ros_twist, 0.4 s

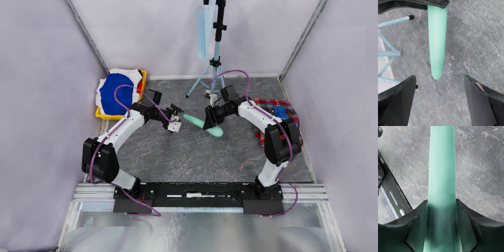R 302 -52 134, 4 76 -65, 61 -53 -58, 39. L 313 77 184, 8 -81 -58, -72 35 -59, 68. Camera -168 1 957, 49 4 -87, 1 -100 -4

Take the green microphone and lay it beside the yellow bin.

right_twist: {linear: {x: -0.004, y: 0.018, z: -0.012}, angular: {x: 0.01, y: 0.00, z: 0.07}}
right_gripper: {position: 0.000}
left_twist: {linear: {x: 0.000, y: 0.001, z: 0.001}, angular: {x: 0.01, y: -0.02, z: 0.00}}
left_gripper: {position: 0.068}
